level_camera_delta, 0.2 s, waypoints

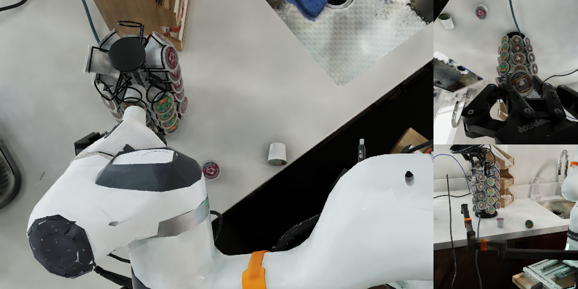R -144 691 174, 1 85 53, -100 1 0, 50. Camera 1029, 0 98 22, 100 0 0

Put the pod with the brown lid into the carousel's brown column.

R486497505508503501460
